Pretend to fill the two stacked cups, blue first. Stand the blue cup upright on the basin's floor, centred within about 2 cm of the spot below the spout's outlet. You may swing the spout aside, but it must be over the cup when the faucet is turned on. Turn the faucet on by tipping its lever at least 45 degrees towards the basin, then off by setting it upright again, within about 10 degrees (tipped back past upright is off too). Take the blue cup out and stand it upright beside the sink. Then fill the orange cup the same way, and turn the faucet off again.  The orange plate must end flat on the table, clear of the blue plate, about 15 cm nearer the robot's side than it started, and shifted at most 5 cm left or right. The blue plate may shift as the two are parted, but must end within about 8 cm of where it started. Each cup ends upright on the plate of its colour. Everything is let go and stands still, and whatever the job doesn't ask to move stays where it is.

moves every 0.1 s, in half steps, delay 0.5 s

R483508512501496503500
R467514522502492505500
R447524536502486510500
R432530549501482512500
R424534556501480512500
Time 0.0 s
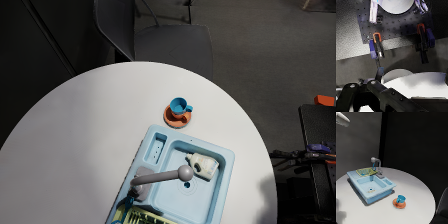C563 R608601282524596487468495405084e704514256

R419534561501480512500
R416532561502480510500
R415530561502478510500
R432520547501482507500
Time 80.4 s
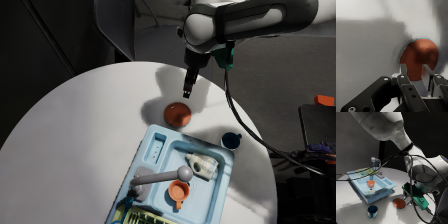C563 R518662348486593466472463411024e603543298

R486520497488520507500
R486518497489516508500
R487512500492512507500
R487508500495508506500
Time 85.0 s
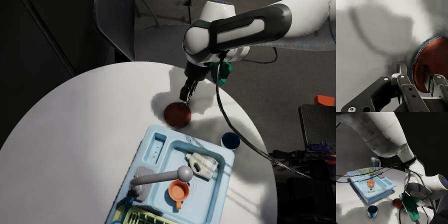C563 R516677346477588460457453423024e601552303

R505506498
R505506498
R505506498
R505506498
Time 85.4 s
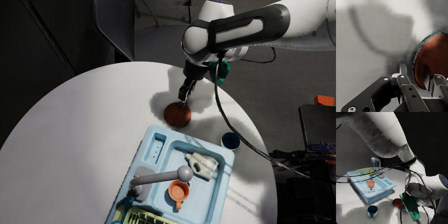C563 R515677347476588460458453422024e601552303

R505506498
R505506498
R505506498499500497476
R505506498499500497476
R504504497499500497479
R502500496499500497488
R502498496499498497494
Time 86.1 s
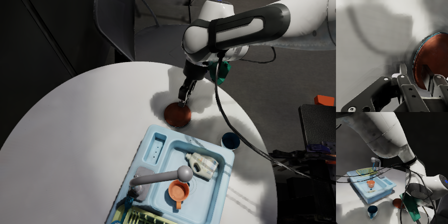C563 R515677347476588459457453423024e601553303

R502498496499498497494
R502498496499500497494
hold
hold
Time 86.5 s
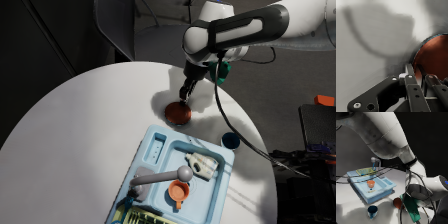C563 R515678347476588459457453423006e601553304

hold
hold
R503482499
R502464501
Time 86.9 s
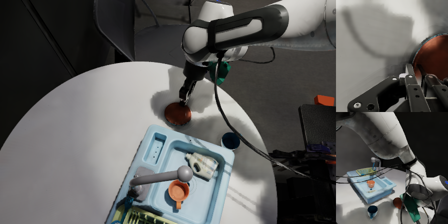C563 R515678347477588459457453423006e601553304

R502446501
R500428500
R502432501
R504444502
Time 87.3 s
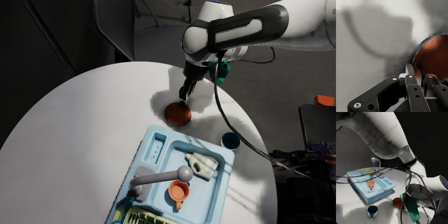C563 R515678346477588459457453423006e601553304

R506462501
R512474499
R512480499
R512480499
